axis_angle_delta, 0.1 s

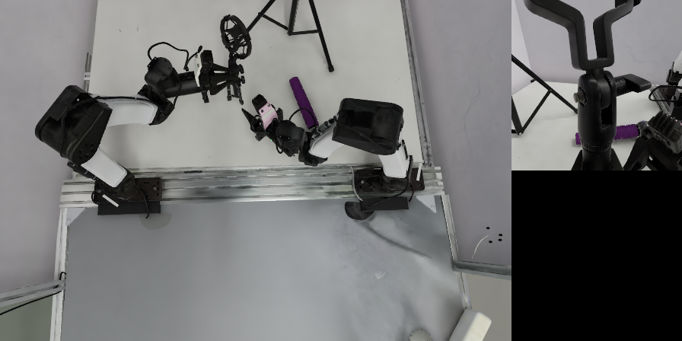R 227 18 100, 75 64 -16, -65 76 0, 38. L 269 62 218, 17 -98 -2, -99 -17 2, 17. Camera -167 13 990, 22 0 -98, -4 -100 0

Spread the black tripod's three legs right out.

right position: -0.2 0.2 -1.3; rotation: -0.71 0.69 -0.17 1.3; gripper: 3.6
left position: 0.0 0.0 0.0; rotation: -0.87 -0.50 -0.01 0.1; gripper: 0.0
